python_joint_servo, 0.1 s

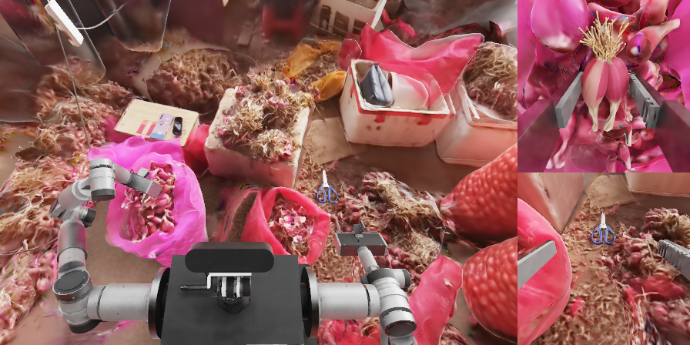R joints 66 -68 -67 -138 28 65 1, 320 -418 330, 79 -4 -61, -1 -100 5, 92. L joints -148 -62 133 -131 -68 124 -56, 386 323 483, 25 -8 -96, -37 -93 -2, 38. Camera -94 -40 1437, 50 -2 -86, -1 -100 2
right.servo_j([1.143, -1.194, -1.178, -2.405, 0.481, 1.133, 0.023])
right.gripper.move(0.092)
left.servo_j([-2.581, -1.079, 2.318, -2.283, -1.182, 2.167, -0.980])
left.gripper.move(0.038)

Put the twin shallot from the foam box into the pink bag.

right.gripper.move(0.086)
left.gripper.move(0.000)
